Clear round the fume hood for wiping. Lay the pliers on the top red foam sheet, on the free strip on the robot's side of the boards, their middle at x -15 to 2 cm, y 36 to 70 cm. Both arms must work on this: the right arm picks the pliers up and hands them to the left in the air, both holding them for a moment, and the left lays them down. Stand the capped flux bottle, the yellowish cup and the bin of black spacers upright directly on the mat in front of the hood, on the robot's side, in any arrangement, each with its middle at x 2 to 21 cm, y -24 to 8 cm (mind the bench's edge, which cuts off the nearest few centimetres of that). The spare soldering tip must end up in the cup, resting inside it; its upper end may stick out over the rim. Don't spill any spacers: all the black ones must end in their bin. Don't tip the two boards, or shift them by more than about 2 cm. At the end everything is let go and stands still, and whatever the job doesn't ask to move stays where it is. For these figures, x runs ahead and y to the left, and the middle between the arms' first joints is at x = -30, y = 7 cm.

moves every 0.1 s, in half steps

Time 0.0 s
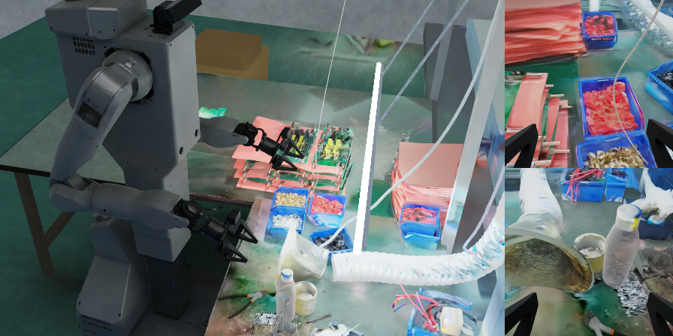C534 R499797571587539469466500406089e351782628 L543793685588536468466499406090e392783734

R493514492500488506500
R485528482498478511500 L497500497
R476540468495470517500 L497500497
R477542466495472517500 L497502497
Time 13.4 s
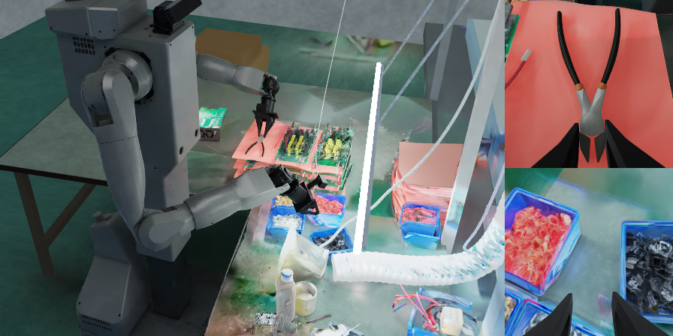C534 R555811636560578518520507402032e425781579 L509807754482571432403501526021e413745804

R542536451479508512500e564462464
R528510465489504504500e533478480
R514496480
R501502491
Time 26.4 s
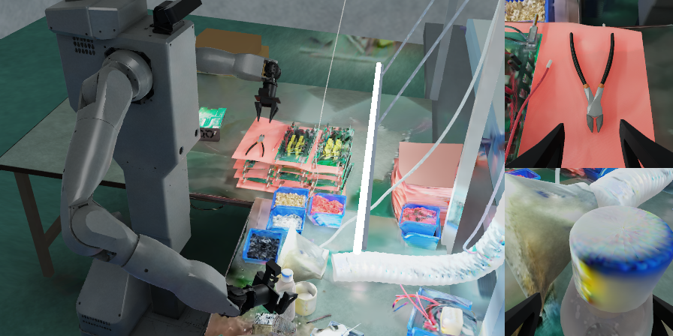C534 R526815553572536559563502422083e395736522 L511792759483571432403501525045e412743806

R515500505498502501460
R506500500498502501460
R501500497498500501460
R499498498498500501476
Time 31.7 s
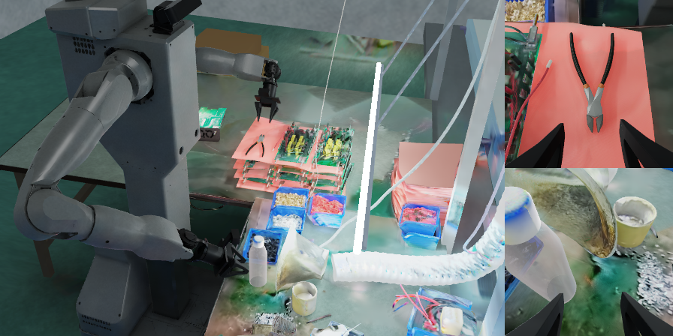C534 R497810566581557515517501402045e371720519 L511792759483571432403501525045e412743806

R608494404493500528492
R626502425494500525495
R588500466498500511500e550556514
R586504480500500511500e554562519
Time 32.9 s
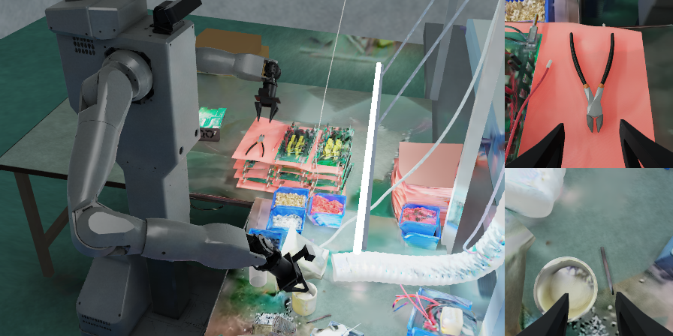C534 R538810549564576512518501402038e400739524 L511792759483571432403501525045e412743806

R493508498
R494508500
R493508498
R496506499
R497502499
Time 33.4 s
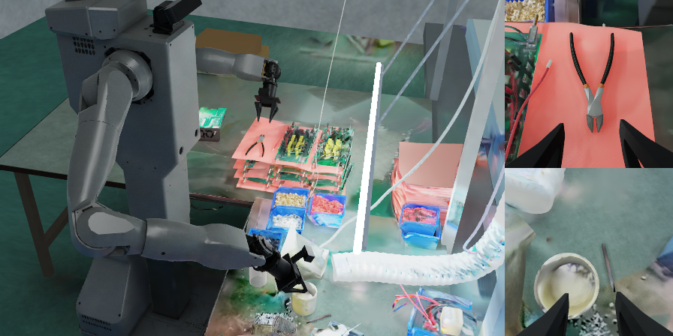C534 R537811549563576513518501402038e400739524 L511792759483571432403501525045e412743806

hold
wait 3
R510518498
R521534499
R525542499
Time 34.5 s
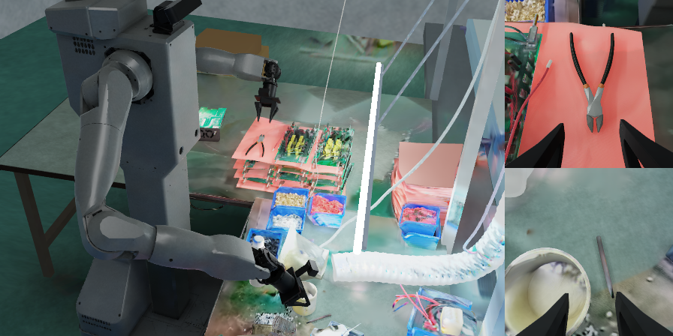C534 R540824547562578511517500402038e405745528 L511792759483571432403501525045e412743806

R517518505
R513524506
R508528510
R506516511502498499462
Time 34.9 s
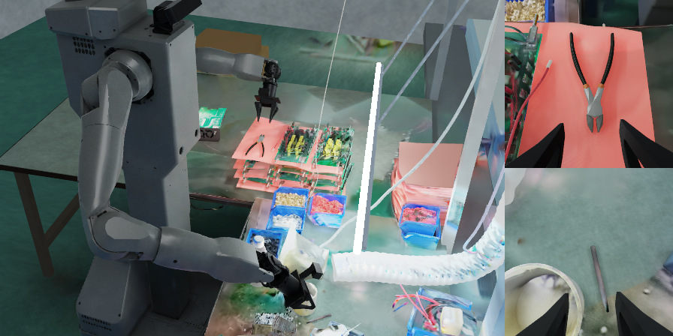C534 R544825547564576511518500402030e408746529 L511792759483571432403501525045e412743806

R501512508502498499462
R499508503500500500477
R497508497498502501490
R497508497498502501490
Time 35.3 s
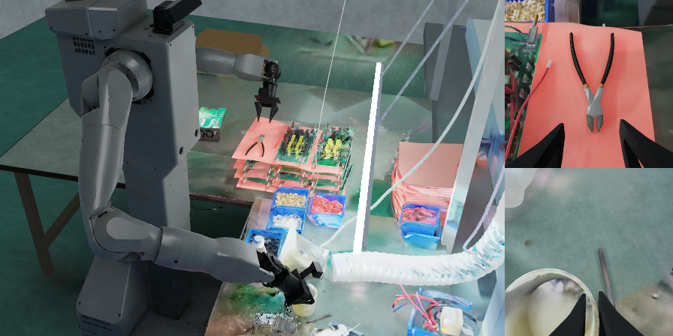C534 R544826548564576512518501402010e408746530 L511792759483571432403501525045e412743806

R497508497498502501491
R498490494
R497472491
R501462496
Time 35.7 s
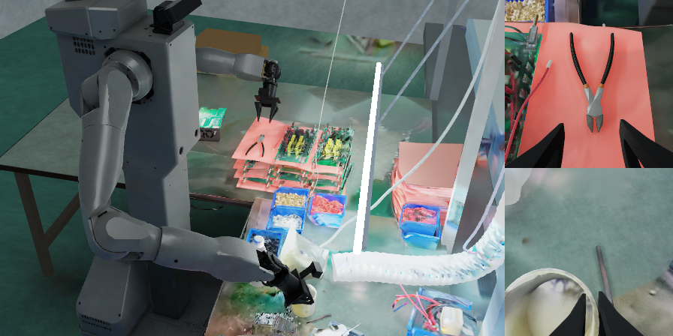C534 R543826548563577511518499402010e408746530 L511792759483571432403501525045e412743806

R503456497e491492493
R508466497e493498498
R510476505
R508486510
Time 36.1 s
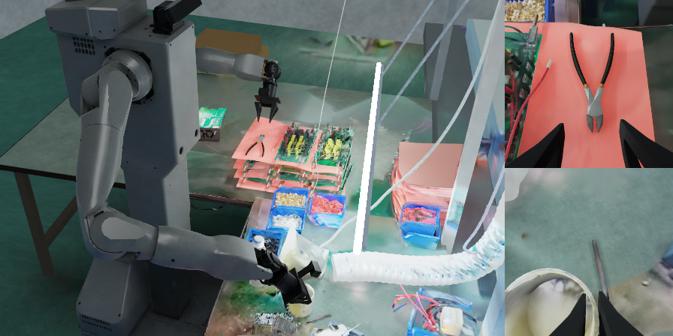C534 R541824546561578510517499401010e406746529 L511792759483571432403501525045e412743806

R509486512
R510484511
R510484505
R509488501
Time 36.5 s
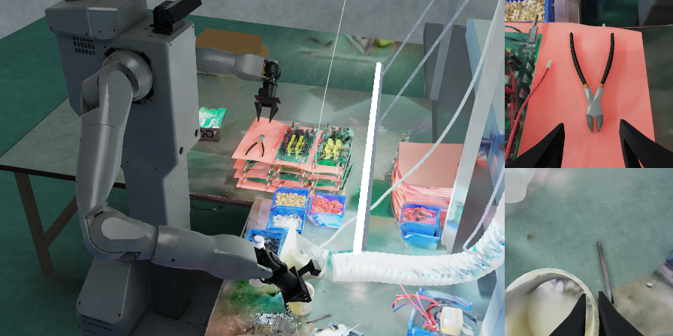C534 R542823547562578511518500402010e406746529 L511792759483571432403501525045e412743806

R508490499
R504496501
hold
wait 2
R498482501
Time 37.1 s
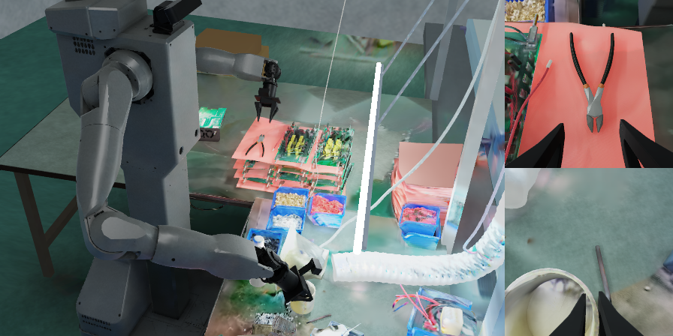C534 R543822548563577511518500402010e406745529 L511792759483571432403501525045e412743806

R496462499
R480442490
R462436478
R428446466
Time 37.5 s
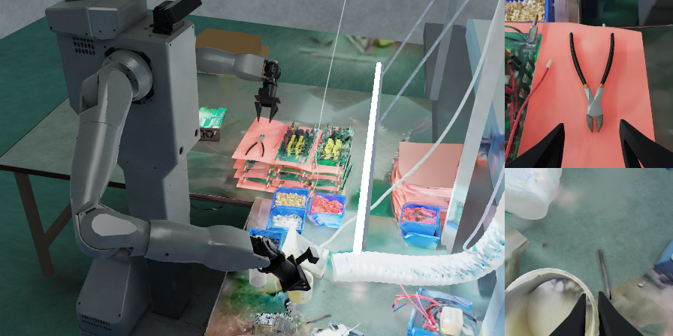C534 R539810547564576513519501402010e400739525 L511792759483571432403501525045e412743806

R400464464
R384484472
R375504483500500506491
R375524513
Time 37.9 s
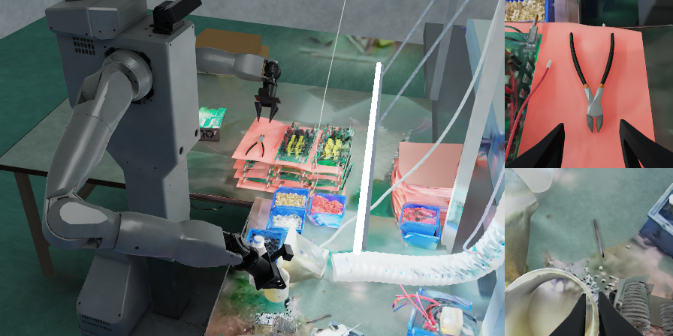C534 R519805543563576512518500402010e385727519 L511792759483571432403501525045e412743806

R379534535e421456494
R386550554e433472503
R387560570e443482506
R393574575e454494508
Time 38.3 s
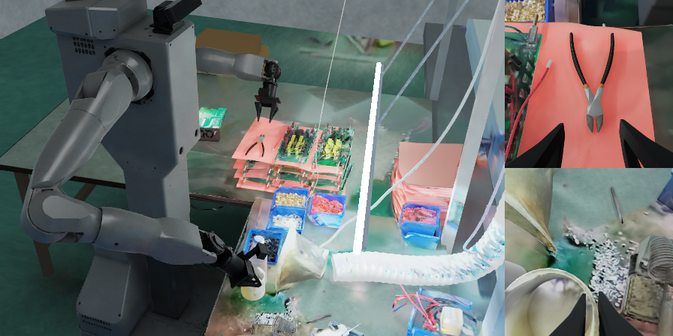C534 R503811552564576512518500402010e374722519 L511792759483571432403501525045e412743806

R409578565
R437576538
R465570521
R499540504
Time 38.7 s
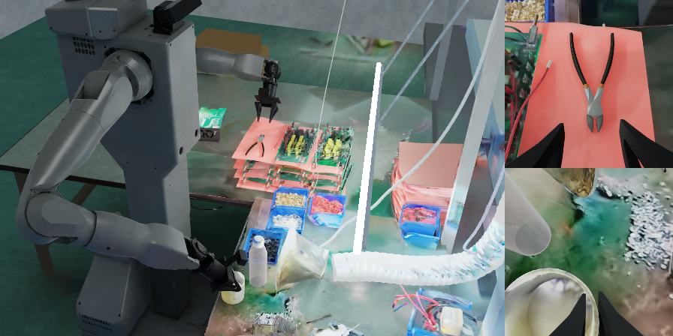C534 R490825559562578512518501402010e370724521 L511792759483571432403501525045e412743806

R503532503
R495522504500500500519
R490516502501500502519
R491512499499500503516
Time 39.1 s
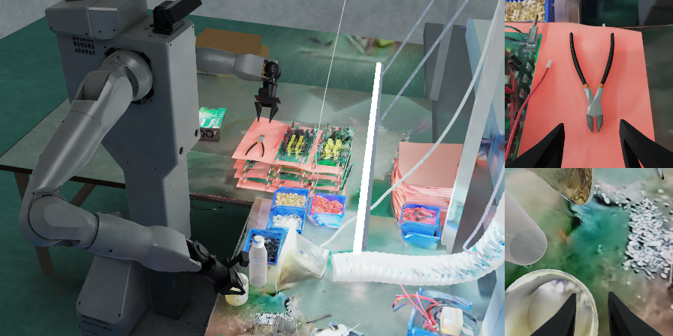C534 R492826559564576512518501402026e371727521 L511792759483571432403501525045e412743806

R490512497
R490512497
R489512500
R492508501
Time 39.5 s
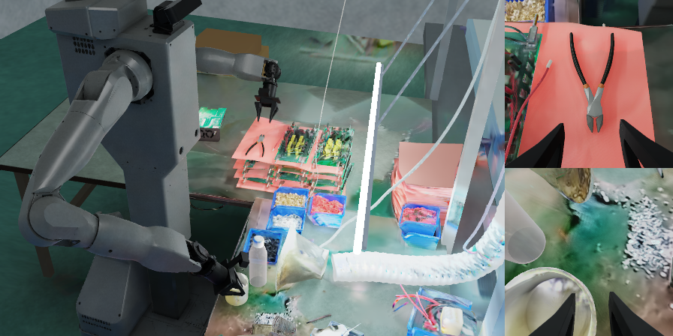C534 R492826559564576512518500402027e370727521 L511792759483571432403501525045e412743806

R496504501
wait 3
R491482499
R486462497
R497436491499498503500
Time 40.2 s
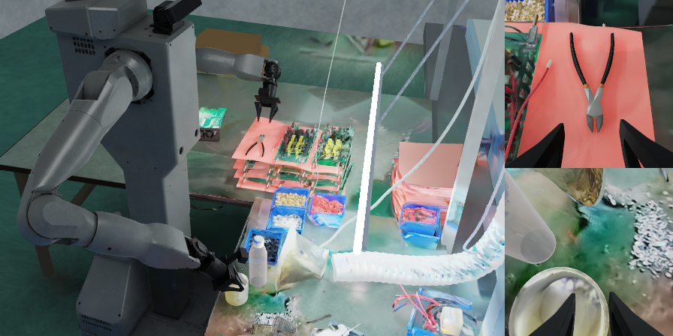C534 R490823561563576513519501402027e370724521 L511792759483571432403501525045e412743806

R505426473498496505500
R533428462496494508500
R558430460496492508500
R591454452493488509496
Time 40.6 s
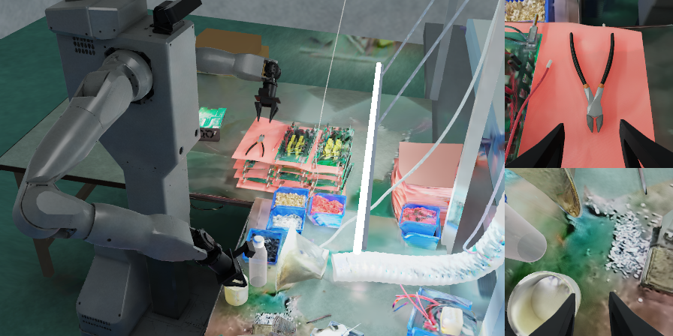C534 R495812553556582514524500403027e372719518 L511792759483571432403501525045e412743806

R571480468496490506500
R590490467496490508500
R609510465497482516500
R641528436488482521500e639586526
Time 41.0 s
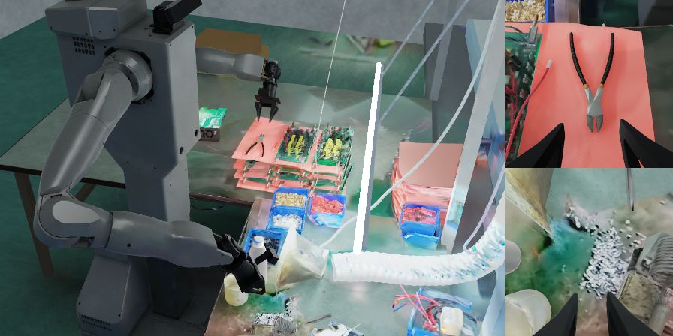C534 R509814546546587516533500406024e384728520 L511792759483571432403501525045e412743806

R660532449493482517500e661582533
R663542452493482517500e674570539
R640560462496486512500e657558541
R618578474497490510500e640552545
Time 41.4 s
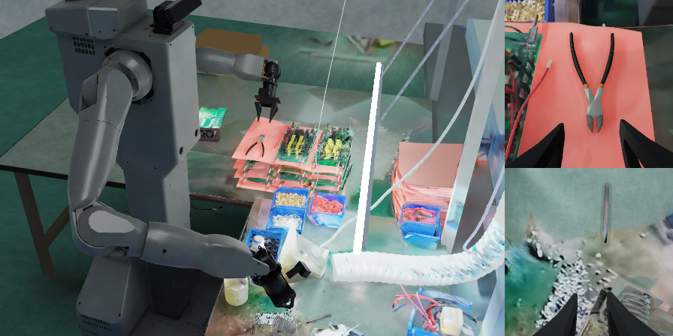C534 R528821539538591517541500409024e404738524 L511792759483571432403501525045e412743806

R593566492499494504500e609542542
R570548505e576532534
R536520511
R512500509
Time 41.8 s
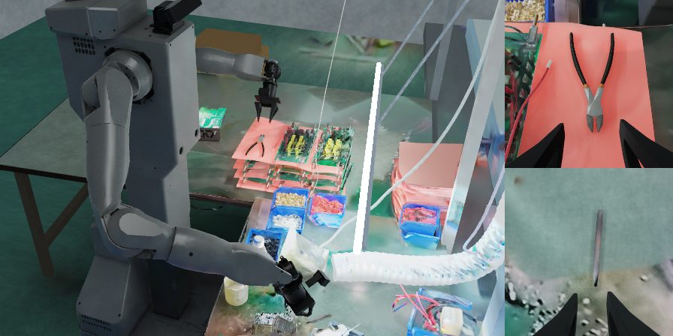C534 R540830541536591519544501410024e417744530 L511792759483571432403501525045e412743806

R500496494
R498496490
R499496492
R502496493
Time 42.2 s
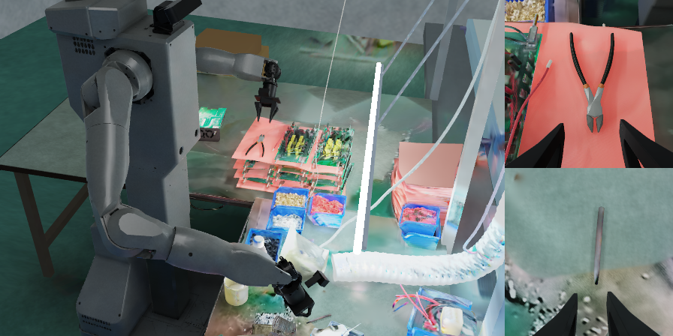C534 R539830541536591519543501410024e417744530 L511792759483571432403501525045e412743806

R501498496
hold
hold
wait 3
R515510505
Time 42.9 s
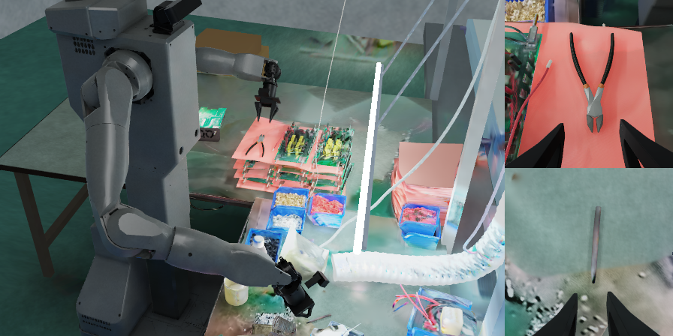C534 R539830540536591518543501410024e417744530 L511792759483571432403501525045e412743806

R529520509500504500500
R536530512
R543536531
R537530531
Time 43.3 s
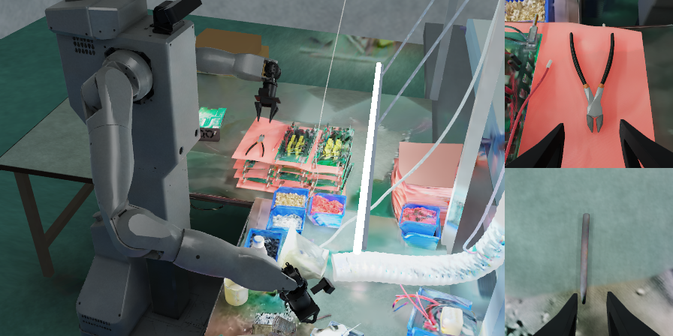C534 R545836541537591517541501409024e423748534 L511792759483571432403501525045e412743806

R526522520
R512512510
R505504502
hold
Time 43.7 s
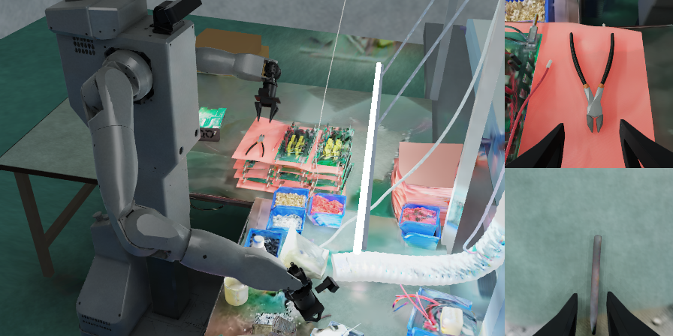C534 R547839544537591518541501409024e426750537 L511792759483571432403501525045e412743806

hold
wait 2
R500504500
R502506499
R500508500
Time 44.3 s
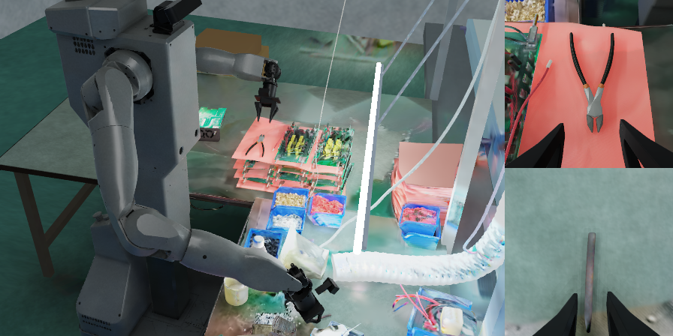C534 R547839542537591517541501409024e426749537 L511792759483571432403501525045e412743806

R500508500
R500508500
R498510501
R499508504500500500495
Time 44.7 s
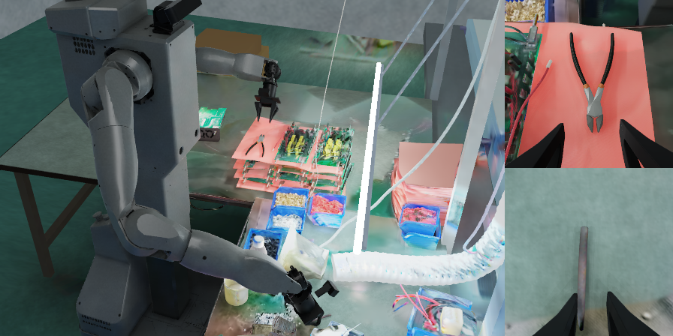C534 R547840541537591517540500409023e426750537 L511792759483571432403501525045e412743806

R501504508500500500495
R500504506500500500492
R499504504501500502492
R499502504500500500493
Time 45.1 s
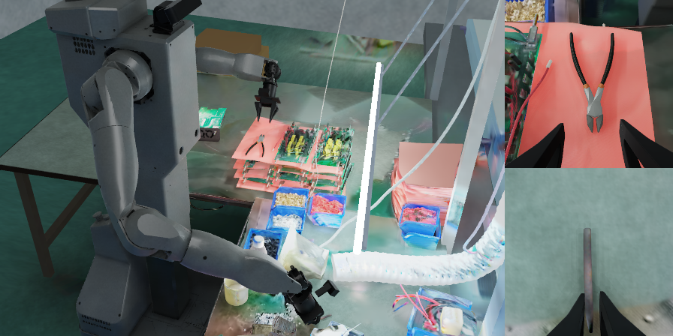C534 R547840541537591517541501409011e427750537 L511792759483571432403501525045e412743806

R501502504500500500495
R499502503500500500495e504492494
R501500502500500500495e506490494
R498502501500500500495
